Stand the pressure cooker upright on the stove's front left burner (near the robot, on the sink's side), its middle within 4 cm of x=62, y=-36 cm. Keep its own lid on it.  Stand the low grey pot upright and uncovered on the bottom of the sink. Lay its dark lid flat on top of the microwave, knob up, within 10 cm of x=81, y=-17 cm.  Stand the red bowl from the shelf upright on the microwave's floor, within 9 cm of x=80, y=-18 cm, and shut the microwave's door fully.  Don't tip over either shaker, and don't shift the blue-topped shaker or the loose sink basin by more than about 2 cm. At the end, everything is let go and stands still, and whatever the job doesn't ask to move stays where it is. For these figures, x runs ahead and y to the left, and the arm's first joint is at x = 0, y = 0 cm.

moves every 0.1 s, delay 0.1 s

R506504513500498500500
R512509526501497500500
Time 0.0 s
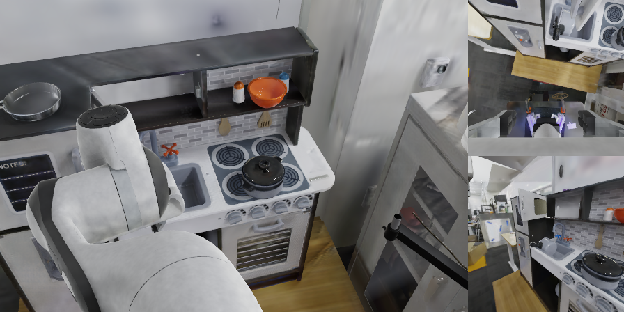C543 R457675374500600499590500544078e508604268

R518513539501495501500
R517514535500496500500
R518517539499495499500
R519517543500495498500
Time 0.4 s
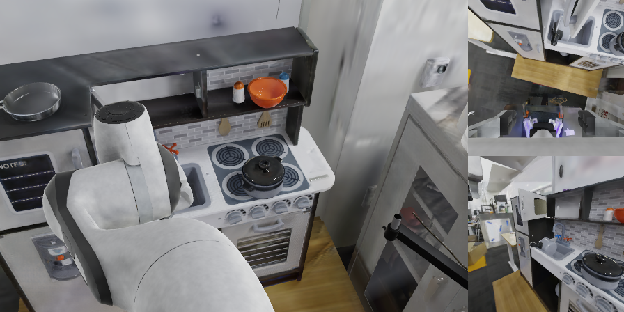C543 R461677382497600501588502547078e507602273

R520518548500494498500
R517515539500495498500
R518516540500495498500
R519516542500494497500
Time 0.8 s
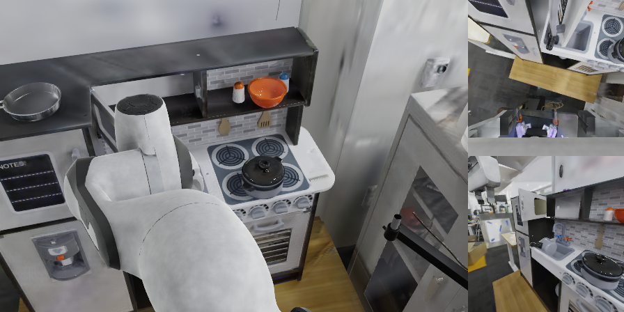C543 R465681392496600502586502550078e504599281

R522517547501494498500
R518514538500495498500
R520515540501495498500
R521514542502495499500
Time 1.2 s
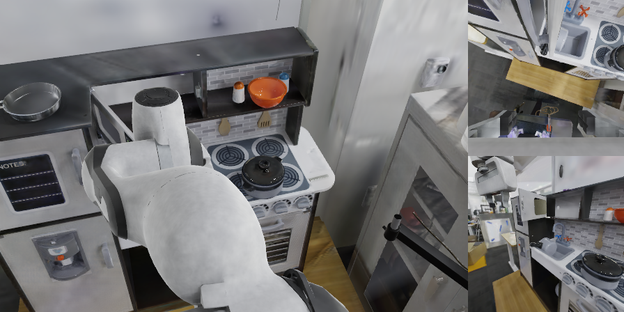C543 R469684401496600503584502554078e502597289

R524515546503494499500
R520512536502495499500
R522512538503495500500
R522511540504495501500
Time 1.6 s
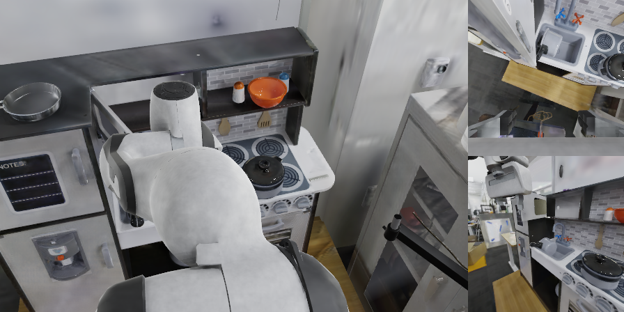C543 R474686412495600506582501557078e500596297

R525510545506495503500
R520509535504496503500
R521508536505497504500
R522507539506496506500
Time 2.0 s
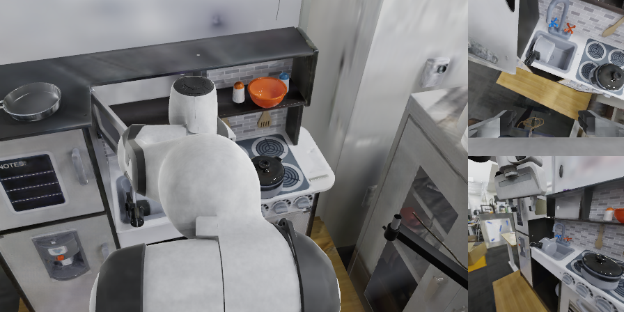C543 R480687421493599512579499561078e498596304

R525506543508496507500
R521506535506497505500
R523505536507497505500
R524504537509497506500
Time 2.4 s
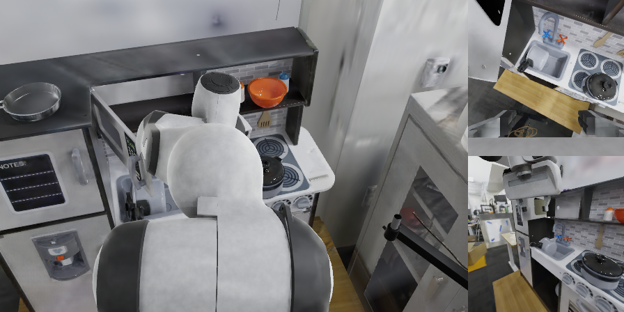C543 R487687431486597519577499563078e498597310

R528502542512496508500
R533501544513497508500
R535501545513497508500
R534500544513497508500
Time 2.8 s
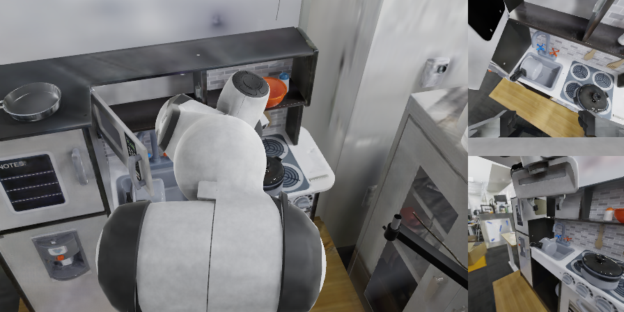C543 R494686441476592530575499566078e497597316

R533500545513497508500
R533500546513497508500
R533500545513497507500
R533500545513496508500
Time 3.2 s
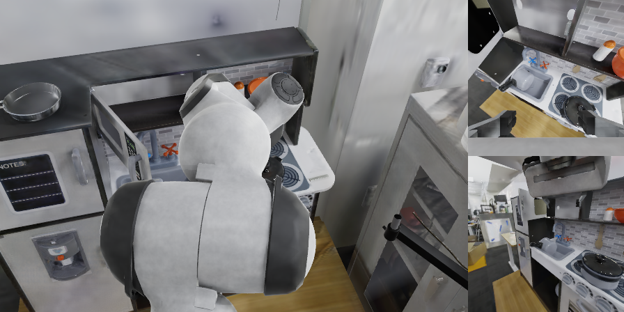C543 R503684452466584542574496567078e495599324

R533500545513496509500
R532499544513496509500
R533499545513496509500
R532499546513495509500
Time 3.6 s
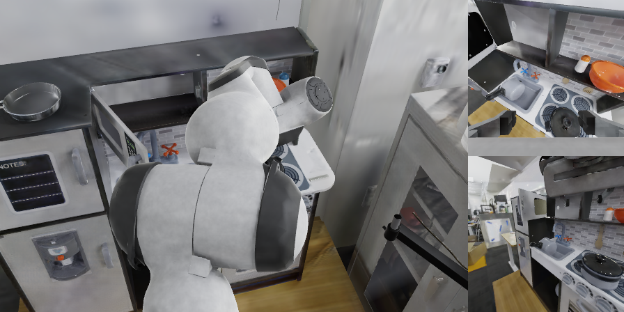C543 R512681463457574552573494568078e495603333

R531499546513495509500
R529500549513495509500
R526501551513496509500
R523501550513496508500
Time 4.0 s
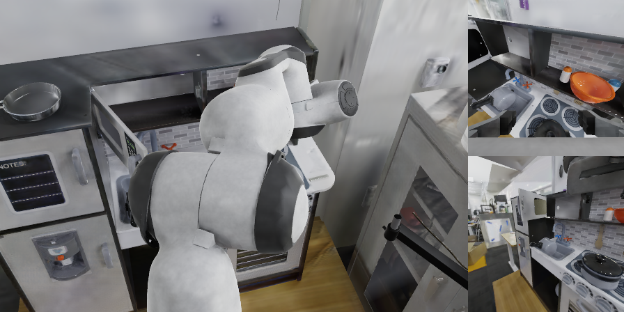C543 R521679474449562560571491570078e497608343

R517503541510497506500
R507505537507497504500
R499505533504498503500
R494504530503498502500
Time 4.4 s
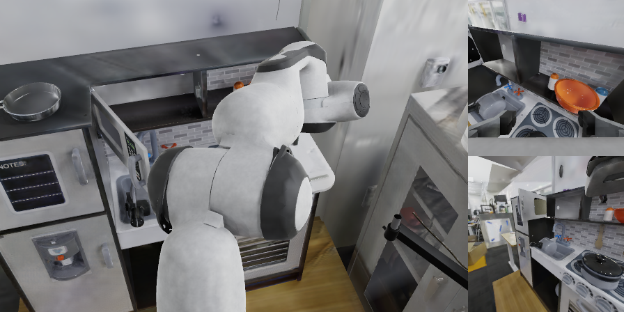C543 R526679484444554563570489571078e500614352

R493503527503499502500
R495504523502499503500
R498504520502500503500
R499504518501500503500
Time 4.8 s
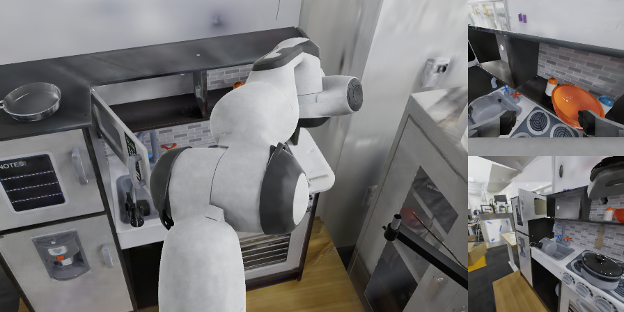C543 R523679491443552564569487572078e500618357

R500504517501500503500
R500504517501501503500
R499504516501501504500
R500504513500501504500
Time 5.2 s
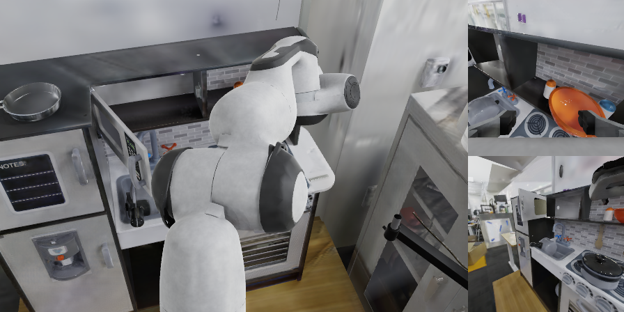C543 R522679493443552564568487572078e500620358

R501504510500501503500
R502503508
R502503507
R503503507
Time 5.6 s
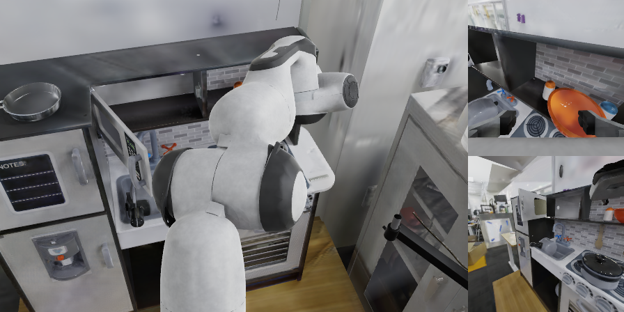C543 R522679495443552564569487572078e500621359

R502503507
R502503506
R501503504
R500501502
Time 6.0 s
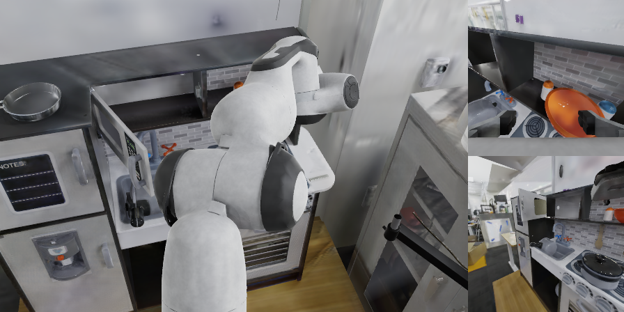C543 R522680496443551564569488571078e501622360

hold
hold
R499498499
hold
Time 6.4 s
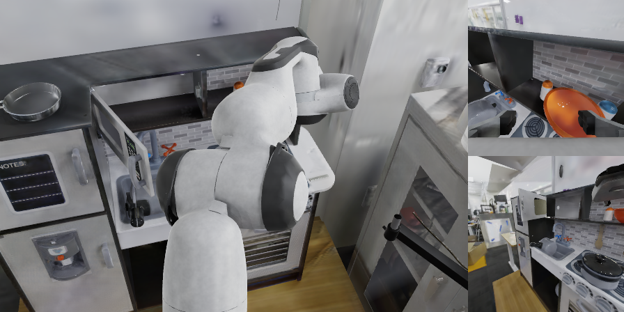C543 R522680497442550564569489571078e501623361

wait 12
R494505504
R489508509
R486511513
R486513516
R489514517
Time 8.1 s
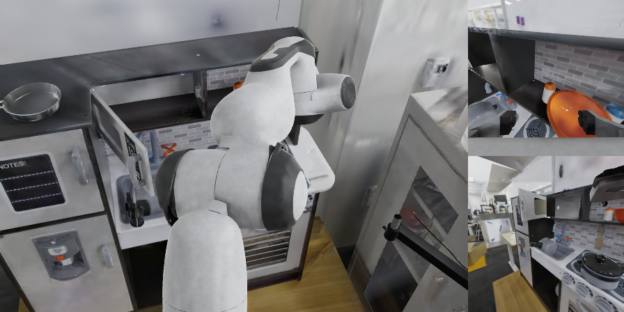C543 R519681497441549564569490572078e501623361

R492512518
R494510518
R495509518
R495508518
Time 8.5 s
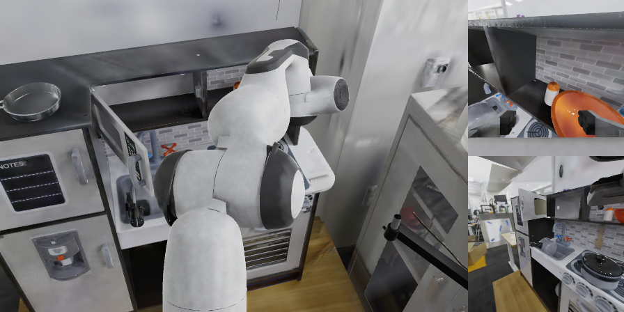C543 R516684499440549563568490573078e500625363

R495508518
R496508516
R497506514
R499505513
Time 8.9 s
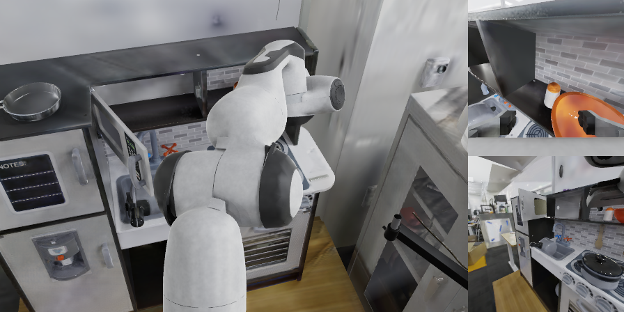C543 R515685501440549563568490573078e500626364

R500504512
R500504511
R501504511
R500504509
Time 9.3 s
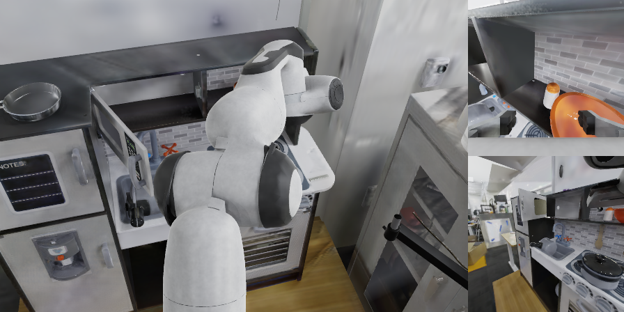C543 R515685502441550564569490572078e500627365

R500503507
R500502504
hold
hold
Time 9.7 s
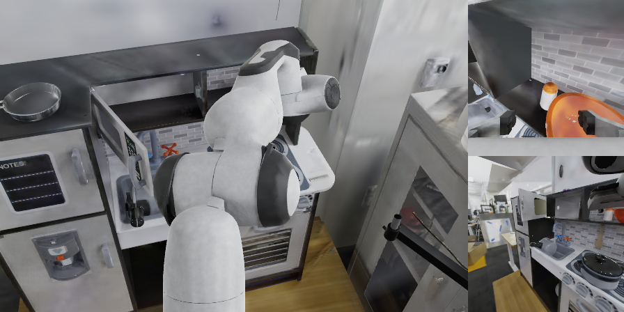C543 R514686504442550564569489571078e499628366

R501498498
R501498498
R501499498
R501499498
R500499498
R500499498
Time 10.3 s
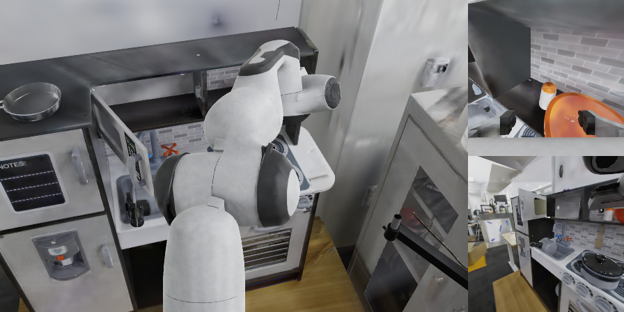C543 R515686504442550565569489571078e499629366

R499499498
R499499498
R499499498
R499499498
R499499498
R499499498
R499499498
R499499498
R499499498
R499499498500499501495
R500500498500499501495
R500500498500499500491
R500500498500500500491
R500500498500500500491
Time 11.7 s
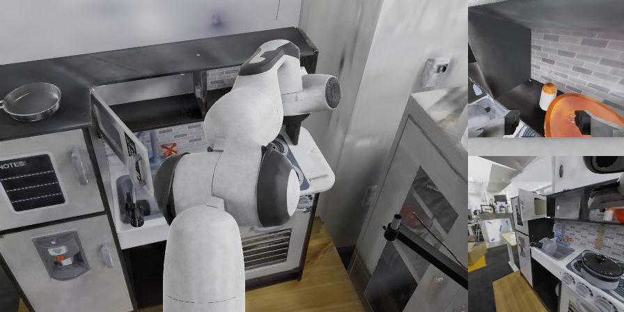C543 R514686504442550564569489571063e499629366

R500501498500500500491
R500501498500500500491
R500501499500500500491
R500500499500500500491
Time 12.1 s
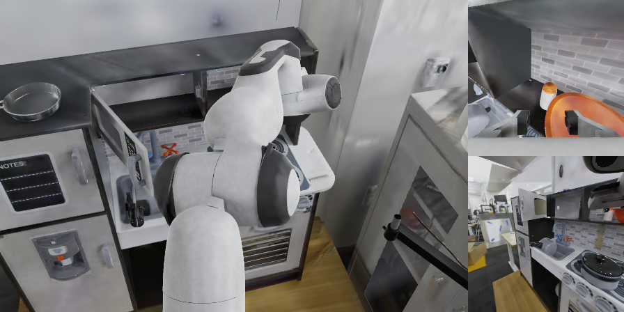C543 R515686504442550564569489571046e499628366

R500500500500500500491
R500500500501499500491
R500500500501499500491
R503496487500500500491
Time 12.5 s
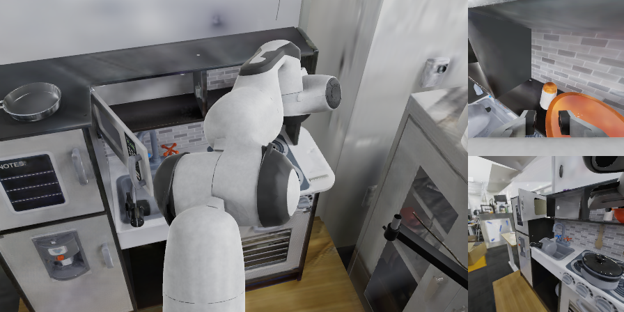C543 R515686504442550564569489571022e499628366

R508491473501500500493
R509490469501500500491
R510489460501499500495
R509490454501499500495
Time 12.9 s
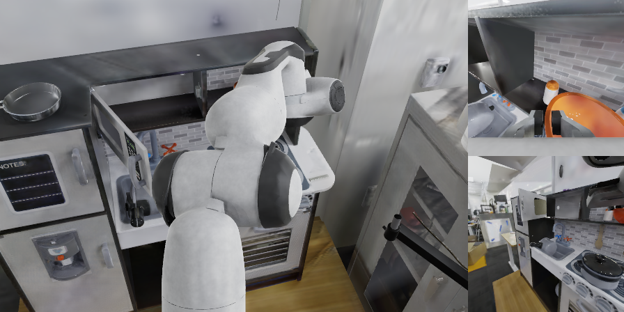C543 R516685499442550564570489571008e499624362

R509492449501499500495
R506495458500499499495
R493495460501500500495
R480495463502500500506
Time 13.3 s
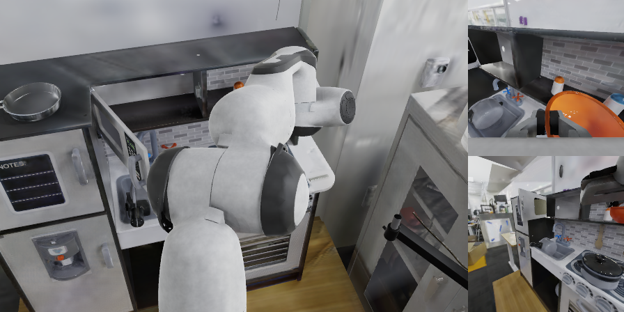C543 R519682486442549565570490571006e499615354

R470495464
R474496474
R469496479502503499500
R465496483503504500500
